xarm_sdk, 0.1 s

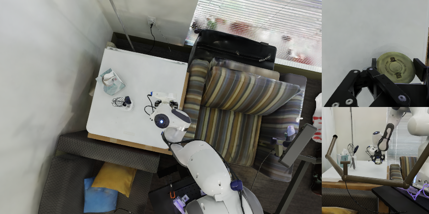R 692 -69 58, 30 -24 -93, -45 -89 8, 65. Camera 618 5 1056, 5 -2 -100, -36 -93 0
arm.set_servo_cartesian([692.1, -68.5, 57.6, 175.0, -21.8, -25.2])
arm.set_gripper_position(630)

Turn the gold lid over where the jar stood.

arm.set_servo_cartesian([680.1, -63.5, 61.3, 174.3, -12.1, -25.5])
arm.set_gripper_position(238)
